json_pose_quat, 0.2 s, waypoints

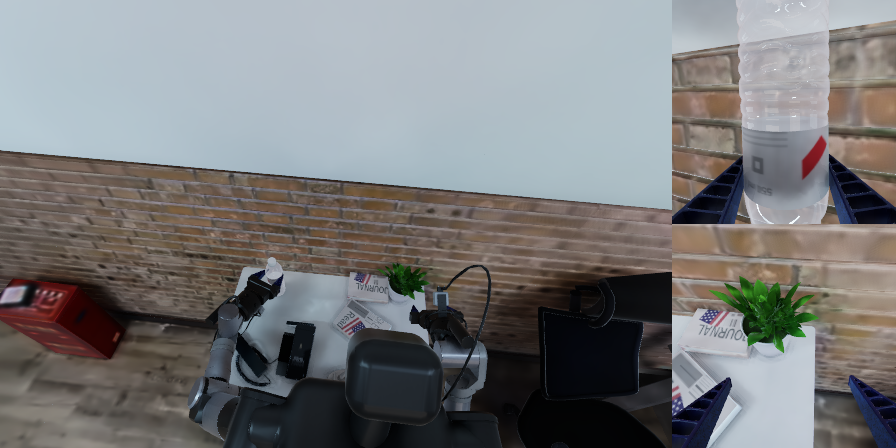R 445 -232 229, 82 9 -56, 12 -99 2, 103. L 574 347 133, 89 -32 -31, 34 94 0, 65. Camera -109 65 1265, 65 4 -76, 10 -100 3
{"right": {"position": [0.445, -0.232, 0.229], "rotation": [0.021, -0.882, -0.058, -0.467], "gripper": 0.103}, "left": {"position": [0.574, 0.347, 0.133], "rotation": [0.577, 0.140, 0.799, -0.101], "gripper": 0.065}}

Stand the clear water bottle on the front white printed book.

{"left": {"position": [0.574, 0.347, 0.163], "rotation": [0.580, 0.138, 0.796, -0.100], "gripper": 0.024}}
